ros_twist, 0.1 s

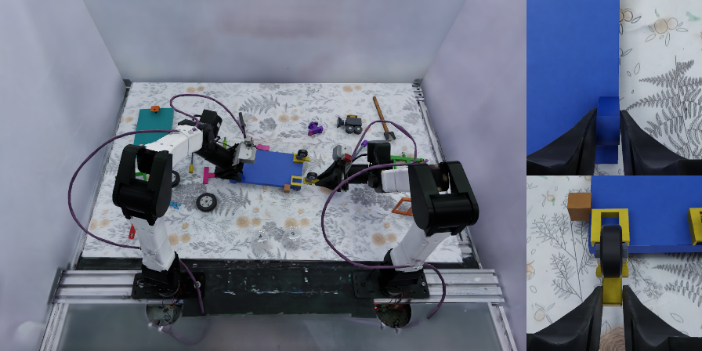R 301 -130 57, 16 95 -26, 99 -16 2, 13. L 321 114 54, -9 -71 -70, -99 14 -1, 14. Camera -194 36 937, 50 1 -86, 0 -100 -1

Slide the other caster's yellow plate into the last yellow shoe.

right_twist: {linear: {x: -0.004, y: 0.004, z: -0.008}, angular: {x: 0.00, y: 0.00, z: 0.00}}
right_gripper: {position: 0.000}
left_twist: {linear: {x: 0.000, y: 0.000, z: 0.000}, angular: {x: 0.00, y: 0.00, z: 0.00}}
left_gripper: {position: 0.000}
